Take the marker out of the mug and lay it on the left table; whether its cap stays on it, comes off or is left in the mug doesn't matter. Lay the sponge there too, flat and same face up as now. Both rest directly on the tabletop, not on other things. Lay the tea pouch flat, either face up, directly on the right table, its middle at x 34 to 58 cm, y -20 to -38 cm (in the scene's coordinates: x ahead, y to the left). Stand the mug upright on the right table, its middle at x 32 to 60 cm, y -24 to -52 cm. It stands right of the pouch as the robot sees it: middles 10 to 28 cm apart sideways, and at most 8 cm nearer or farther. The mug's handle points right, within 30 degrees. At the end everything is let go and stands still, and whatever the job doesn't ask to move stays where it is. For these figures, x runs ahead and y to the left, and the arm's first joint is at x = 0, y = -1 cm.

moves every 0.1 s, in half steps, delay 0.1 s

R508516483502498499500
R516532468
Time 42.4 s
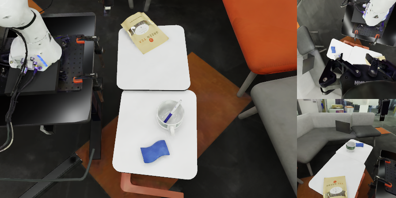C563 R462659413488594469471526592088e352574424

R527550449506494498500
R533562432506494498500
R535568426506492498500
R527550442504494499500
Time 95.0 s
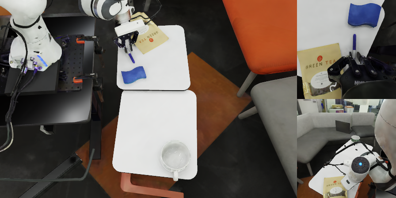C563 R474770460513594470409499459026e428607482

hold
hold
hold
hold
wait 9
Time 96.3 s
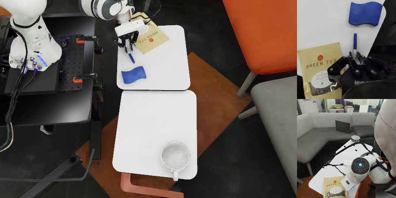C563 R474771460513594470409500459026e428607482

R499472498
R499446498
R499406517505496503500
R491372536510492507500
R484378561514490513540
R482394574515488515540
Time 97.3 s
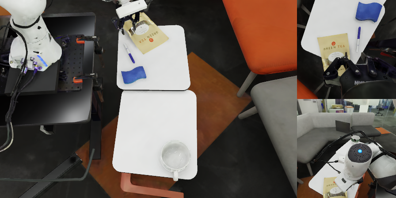C563 R475752475512597480411502454058e422589469

R500488565507490510520
R502492566507490510510
R502492572507490510500
R502494587510490512500
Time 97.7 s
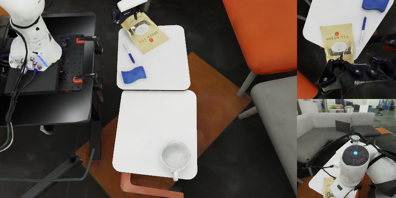C563 R473751488509599486414501449088e424588466

R504496565507492509500
R505498569507490509500
R504504574507490510500
R503506582508488512500
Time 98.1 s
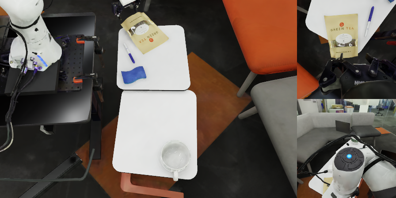C563 R473750500507599491416502446088e426589466

R505508569507490510500
R507508560505492509500
R507508552505492509500
R505506548505492509500
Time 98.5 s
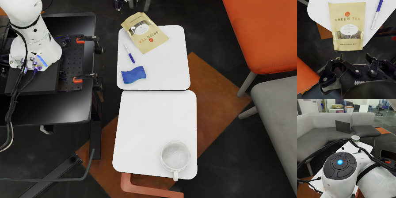C563 R473750510505600496418502443088e428591466

R504506545505494509500
R504504536502494508500
R504504530502494508500
R503504526502494508500
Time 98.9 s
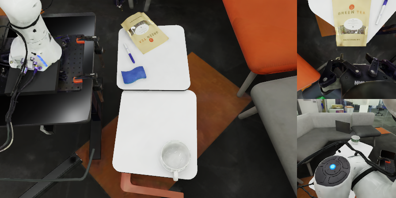C563 R473751515503600498418502442088e430592467

R503504524502494508500
R503504524502496506500
R503502524502496506500
R501502518502496506500
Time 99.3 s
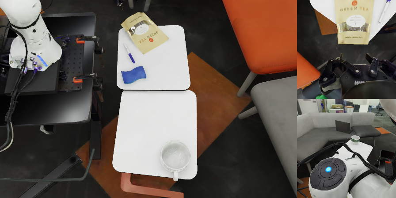C563 R474751519503600499419502441088e431593467

R499502513500496506500
R500502506500496506500
R501502504500496506500
R501500504500496506500
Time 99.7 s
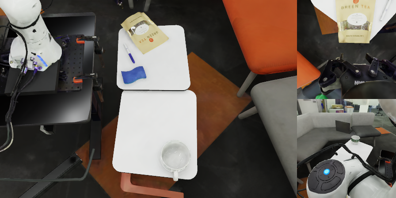C563 R473751520502600500420502441088e431594467

R501500504500498506500
R503500503
R503500503
hold
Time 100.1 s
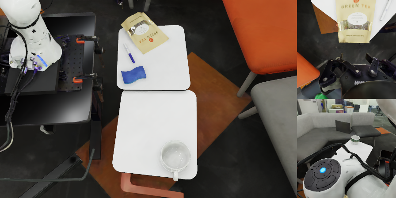C563 R474751521500600500420500440088e432594467

hold
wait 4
R500528500
R500554500
R502582501
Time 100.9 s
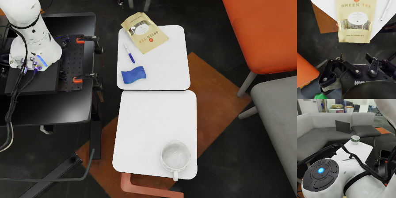C563 R474751521499600500420499440088e432595467

R507602504501502498500
R512606507503502495500
R522594496502502493500
R530578489502502493500
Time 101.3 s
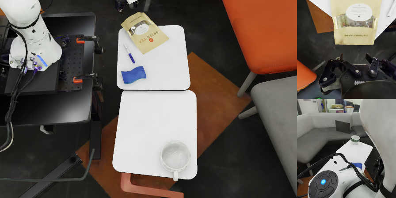C563 R472763520497600499420497440088e437603471

R539548476502502493500
R545524468502500493500
R558506454502504493500
R569498443502510493500
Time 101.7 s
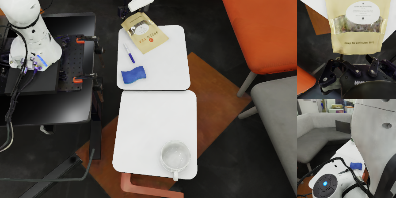C563 R476773516497600498418497442088e441610472

R576496432502514493500
R577496428502516493500
R562496441502512493500
R558496440502512493500
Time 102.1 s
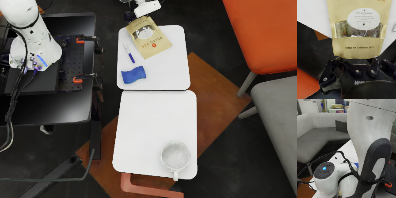C563 R486772507497600499414497449088e446610467

R555494438502512493500
R547494447503510495500
R551494440501512496500
R554492433501514496500
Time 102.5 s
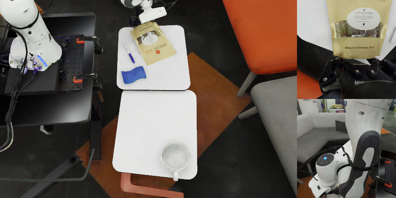C563 R493772498498600499410497456088e449610461

R546494443501512496500
R546494435501514496500
R547492430501514496500
R539492441501512496500
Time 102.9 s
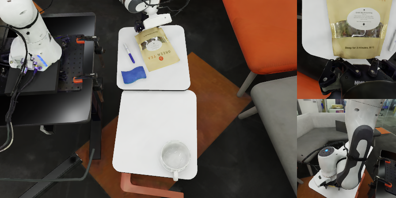C563 R499772490498600500407498462088e452611456

R541492432501514496500
R542492428499514496500
R536492438499512496500
R536492429499514496500
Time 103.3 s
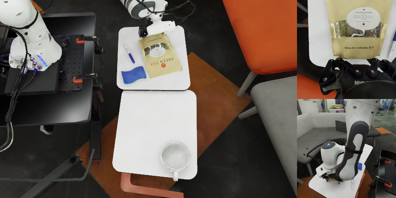C563 R505772478498600500404499471088e455611450

R536492423499514498500
R531492433499512498500
R530490425499512498500
R529490421499514498500
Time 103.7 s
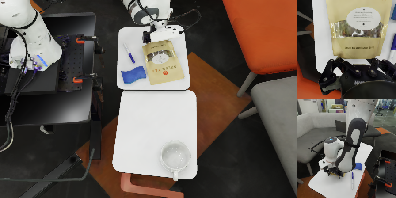C563 R511772468499600500403499478088e457611444

R524490433499512498500
R522490425499512498500
R523490421498512499500
R518490430498510499500
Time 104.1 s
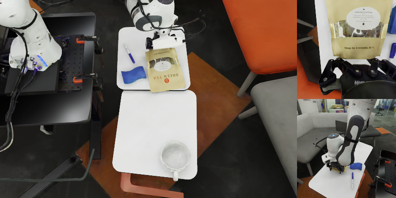C563 R514772459499600500401500484088e458611438

R518488424498510501500
R518488416498510501500
R515488427498508501500
R515488421499508498500
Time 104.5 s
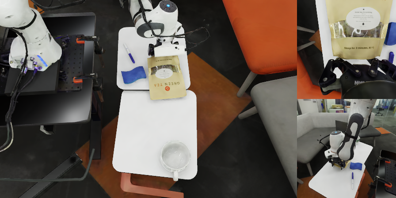C563 R518771446499600500400499490088e459611432

R512488418500508500500
R509488431500506500500
R510488424500506500500
R509486421500506500500
